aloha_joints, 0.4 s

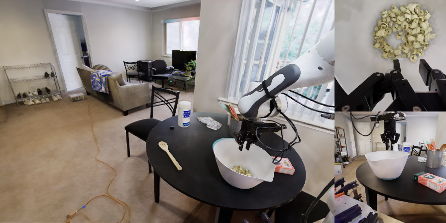R joints 3 -4 -11 -146 1 141 2, 442 -57 195, -2 2 -100, 16 99 1, 33. Camera -98 523 706, 87 -26 -41, -29 -96 1
[0.050, -0.072, -0.187, -2.544, 0.011, 2.463, 0.035, 0.38]

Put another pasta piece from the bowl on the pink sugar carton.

[0.090, 0.042, -0.142, -2.543, 0.009, 2.591, 0.140, 0.39]
